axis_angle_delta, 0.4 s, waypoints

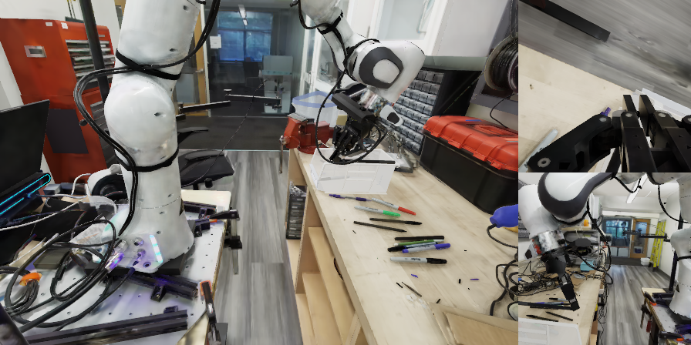R 474 233 156, -41 9 -91, -34 91 24, 11. Camera 209 -485 469, 3 89 -45, 100 -2 2

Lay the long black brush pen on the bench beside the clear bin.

position: -1.6 -2.3 -6.6; rotation: 0.70 -0.07 -0.71 20.2; gripper: 0.0
